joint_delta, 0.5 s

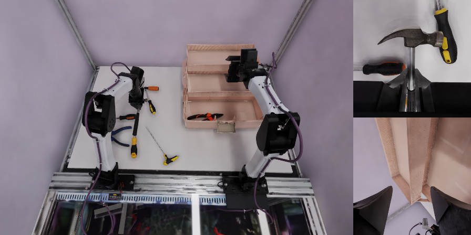R joints 5 99 88 -26 4 92, 505 -232 263, 81 1 -59, -59 -1 -81, 66. L joints -12 116 89 -50 -3 -12, 397 227 66, 25 2 -97, 1 -100 -2, 12. Camera -205 -8 944, 52 2 -85, 3 -100 -1

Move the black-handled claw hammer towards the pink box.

R500500500500500500499 L408377364523557680488
